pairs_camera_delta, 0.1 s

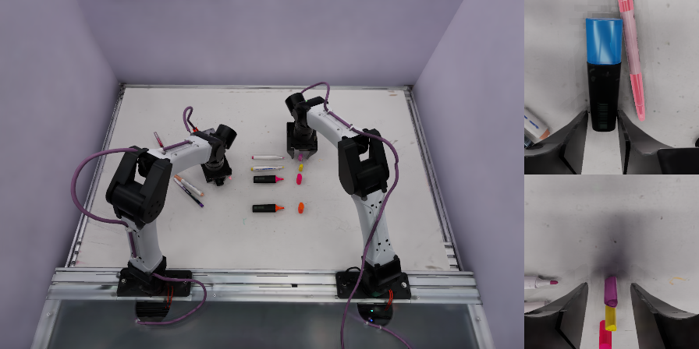R 129 -70 1094, 1 30 96, 100 0 -1, 45. L -146 11 1055, -14 18 97, 93 -33 19, 29. Camera 954, 0 -48 -88

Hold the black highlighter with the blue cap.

R: position x=+0 y=-5 z=-10 rotation rx=+0.2 ry=+0.0 rz=+0.1 grip=+1 | L: position x=+2 y=+0 z=+1 rotation rx=+0.0 ry=+0.1 rz=+0.0 grip=-29
